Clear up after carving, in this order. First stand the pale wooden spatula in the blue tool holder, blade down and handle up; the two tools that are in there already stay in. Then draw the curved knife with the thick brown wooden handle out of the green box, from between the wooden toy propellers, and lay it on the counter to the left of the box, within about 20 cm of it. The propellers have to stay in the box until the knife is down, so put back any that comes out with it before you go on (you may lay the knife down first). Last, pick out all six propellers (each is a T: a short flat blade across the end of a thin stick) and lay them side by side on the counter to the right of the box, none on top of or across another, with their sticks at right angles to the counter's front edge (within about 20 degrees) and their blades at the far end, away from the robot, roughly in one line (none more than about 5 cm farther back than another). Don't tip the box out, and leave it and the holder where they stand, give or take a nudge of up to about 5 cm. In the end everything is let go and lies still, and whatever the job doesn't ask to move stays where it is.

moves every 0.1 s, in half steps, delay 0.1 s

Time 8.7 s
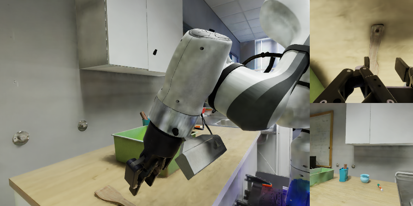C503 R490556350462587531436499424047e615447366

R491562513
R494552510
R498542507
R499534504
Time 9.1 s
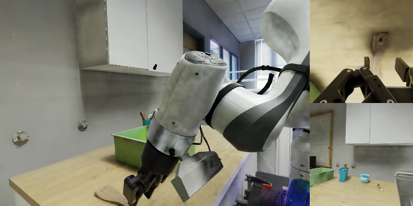C503 R489564352462587533435500424047e613450360

R501530502
R501528502
R502526501
R502526501
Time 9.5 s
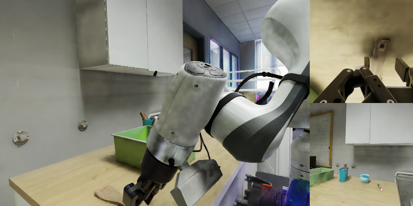C503 R489568352462586533435501424047e611452357

R502522501
R502516501
R502510501
R502506501
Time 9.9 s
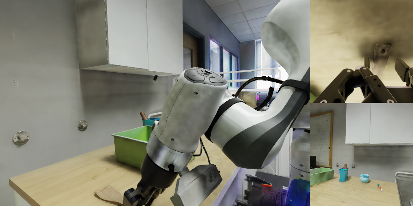C503 R489570352462586534435501424047e611454356

R504506501
R504504501
R504504501
hold
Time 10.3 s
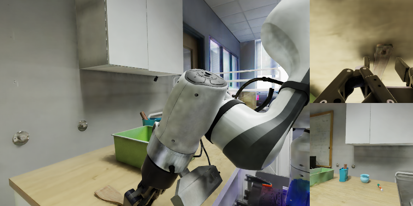C503 R489571352462586533435501424047e611454355

hold
hold
hold
R501498498500502500460
R501498498500502500460
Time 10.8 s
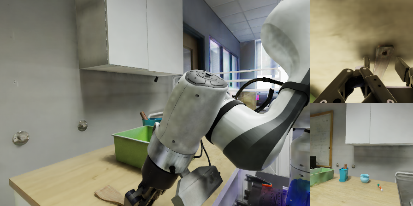C503 R489571353462586533435501424046e611454355

R501498498500502500460
R502500499500502500467
R502496501500502500477
R502496501500502500477
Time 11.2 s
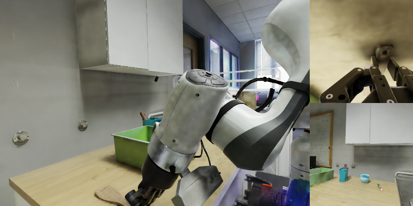C503 R489571352462586533435500424023e611454355

R502496501500502500477
R502496501
R502496501
R502496501
R503496503
R502472506
R502452506
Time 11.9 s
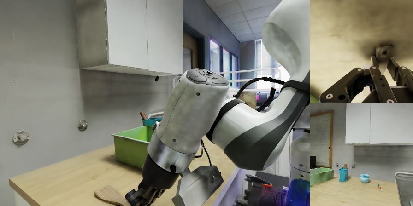C503 R489570352461586533435500424023e612453355

R505422511502496493490
R508402514503488487490
R510378530506476476490
R510366547506468467490
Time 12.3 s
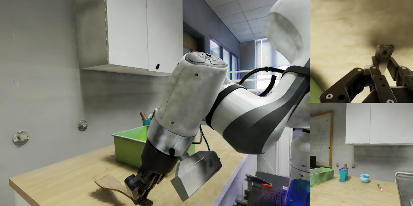C503 R489561354462586534436503423023e615450360

R516364566506462461490
R517370578506460459490
R522382589505458457490
R523396595503456456490
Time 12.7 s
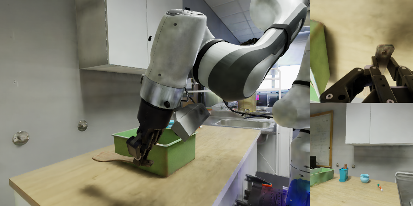C503 R490541364471589536451518415023e615443378

R520416592500460461490e459500718
R515428589497464466490
R510432586499468471490
R509434589502470477490
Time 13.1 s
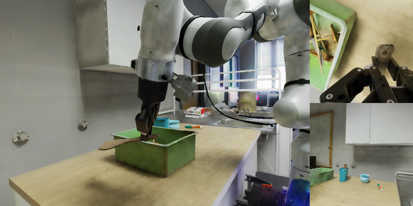C503 R494531378484593533472528408023e610441405

R508436593507470480490
R507438597509472481490
R502448578507478486490
R503448580507478486490
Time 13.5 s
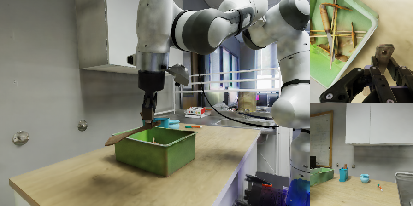C503 R496525389491594533488532406023e610443416

R503446588509478485490
R504442600510476485490
R502448584510480489490
R502448586509480487490
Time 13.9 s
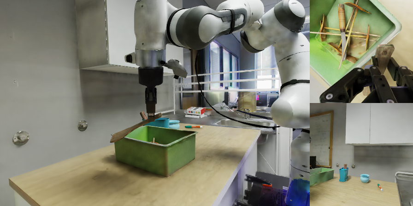C503 R497521400496594534502534406023e610444421

R504446592510478485490
R505442604512476482490
R501448589509482487490
R502448593509482487490
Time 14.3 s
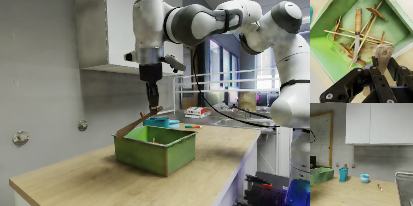C503 R499516410501593536515536408023e611445424

R501448599510480485490
R505444611512478482490
R502452593509482487490
R502450595509482487490
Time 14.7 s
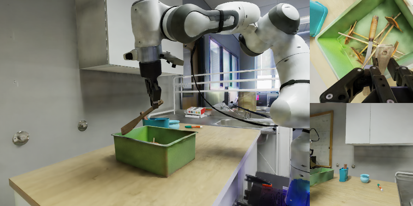C503 R500512421506592539528536411023e611446426

R504448600510480485490
R505444611512478482490
R504452594509484487490
R505450596509482487490
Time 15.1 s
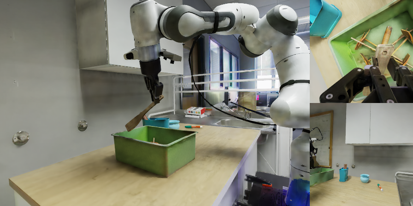C503 R502508432510590542540535416023e611446428

R506448600510480485490
R507444612512478482490e505500503
R506452594509484487490e504500501
R507450597511484487490
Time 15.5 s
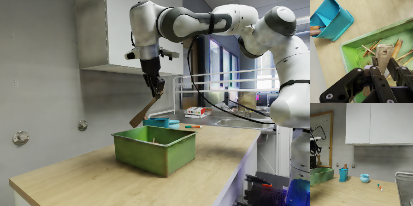C503 R502504443512588545552533421023e611447429

R511446603512482484490
R513442612514478482490
R511448594512484484490
R512452598512484484490
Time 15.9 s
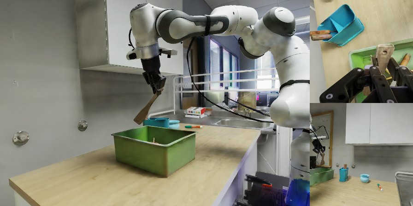C503 R504500454515586549563530428023e611447430

R513454604512482482490
R514452614513478480490
R511458594510484485490
R511462596510484485490
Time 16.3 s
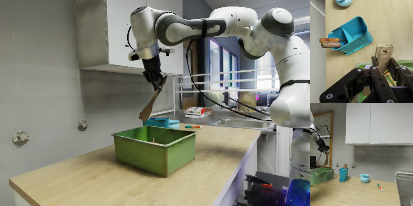C503 R505497466517582554573526436023e611447431

R513466602510482483490e506502507
R516466614511480480490e506502509
R513470596509484487490
R510472599509482487490
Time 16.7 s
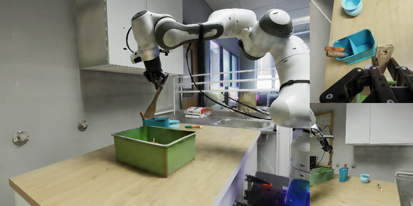C503 R507495477520579558581520444023e611448432

R507474604511480487490
R506476616512476484490
R503480598510482489490
R504486600509480487490
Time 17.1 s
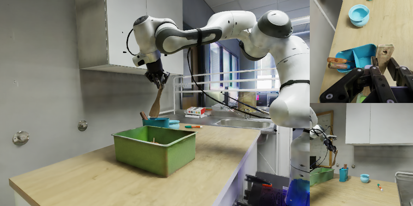C503 R509493488522575562587514453023e612448434

R503490605509478487490
R504490609509476485490
R505492598510480489490e510504514
R505494588508484490490e509504510
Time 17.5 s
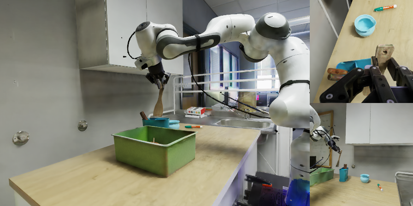C503 R510493500522572566592507462023e613450436

R504492576508486492490
R503488567511486493490
R501484560511488495490
R502486553509490495490
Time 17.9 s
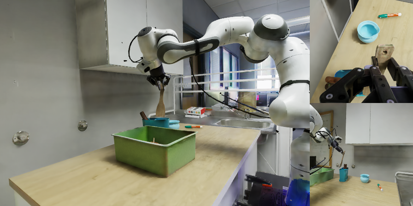C503 R511495508521570568595502468023e614450438

R503488551509490495490
R503490549508492498490
R502490547508492498490
R502492547508492498490
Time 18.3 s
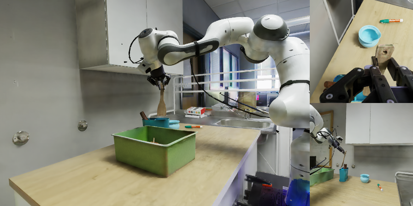C503 R512494512521569569596499472023e614450438

R501492543508492498490
R500492537506494500490
R499492533507496502490
R499492529507496502490
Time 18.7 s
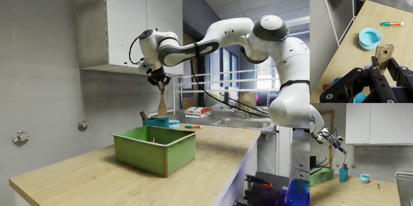C503 R512494514521568570596498474023e614451439

R499490529507498502490
R499490529507498502490
R499490529507498502490
R500494523
R500496515
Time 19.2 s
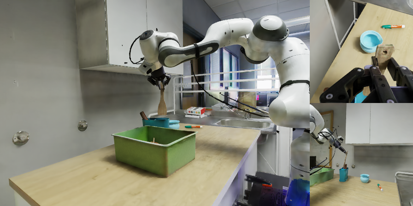C503 R512493516520567572597499474023e614451439

R500498506
hold
hold
hold
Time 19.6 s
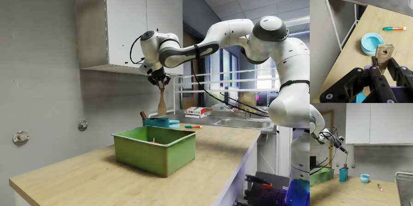C503 R512493518519566572597500475023e615451440

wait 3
R501520496
R501540498
R501568498
R502588499
R501586502
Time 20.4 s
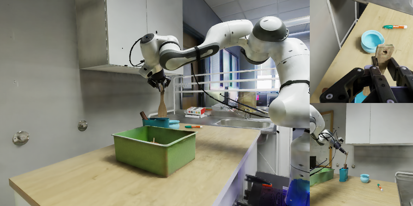C503 R511498517519566572597498476023e615451440

R501588502
R501584502502504506490e495504505
R500578500502504506490e495504503
R500564500503504505490
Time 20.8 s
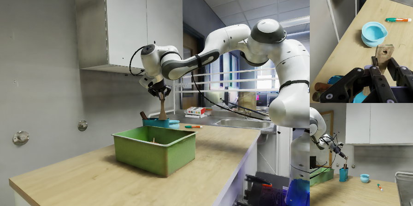C503 R512511517519567572597497477023e615453443

R499552498503506503490
R498542499503506503490
R496536499503504505490
R494530500503504505490
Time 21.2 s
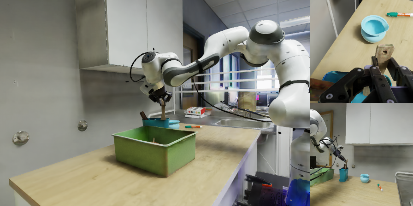C503 R512519516519567572597497477023e615453444

R496528501503504505490
R496526501503506503490
R496526501501506504490
R496526499502506506490
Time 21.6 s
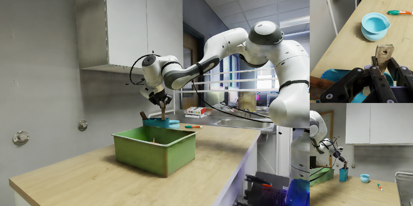C503 R512522516519566572597497477023e615454444

R496520499502504506490
R496514501503504505490
R496510501503504503490
R499508502503506503490
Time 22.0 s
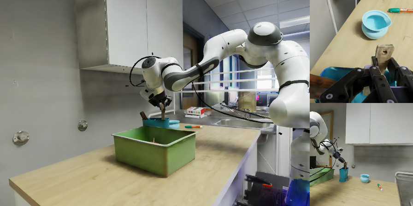C503 R512524516519567572597497477023e614455445

R499506502501506504490
R496506501502506506490
R496504501
R496502501
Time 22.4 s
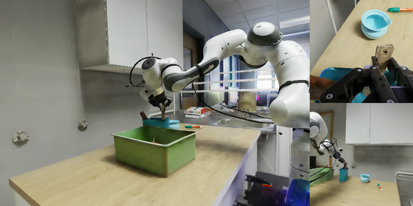C503 R512525516519566572597499476023e614455445

hold
hold
R499496502
R499496502
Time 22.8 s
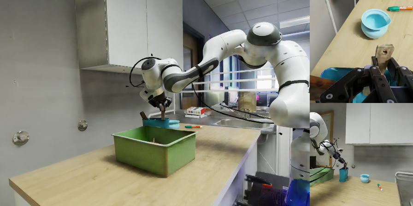C503 R512525516519566572597500475023e614455445

R499496502
R500496500499498498527
R499496498499498498527
R499498498499498498527
R499498498499498498518
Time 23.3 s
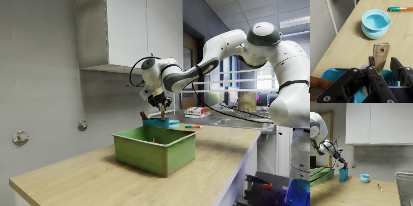C503 R511525516519566572597500474037e614455445

R499498498499498498508
hold
hold
R498478484
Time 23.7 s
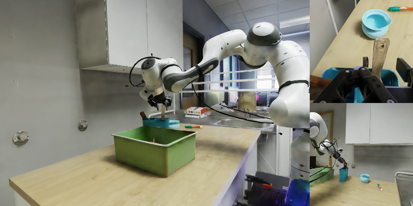C503 R511525516519566572597500475050e614455445

R494458470
R490428447498506499500
R494404429493512498500
R499410411487524497488
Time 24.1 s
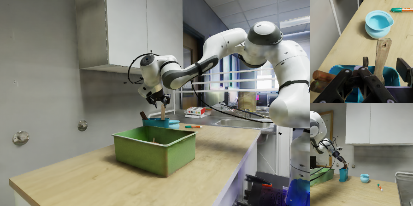C503 R508520513517567572597501476050e613454443

R503424402481532499488e454490458
R508452419483530498491e457496470
R508474430479536499500
R512490435476544502500
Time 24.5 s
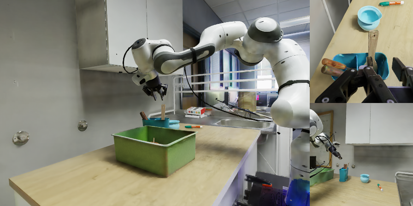C503 R506509500524571566594499466038e607453439

R510500427470550506500
R500506415467554509500
R496514406466554511500
R494520400464554512500
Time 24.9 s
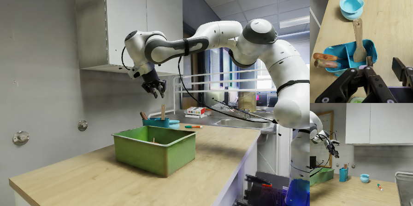C503 R507506490534579552585497448038e600455437

R494532398464554514500
R494538398466556513500
R495546404468556513500e478522512
R497550410469556515500e491514513
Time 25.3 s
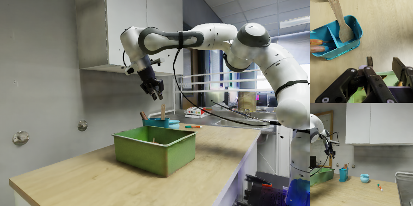C503 R505509475537588531571495430038e595458438

R499554418471554514500
R496556424474554517500
R499560434478550518500
R504560445481546515500
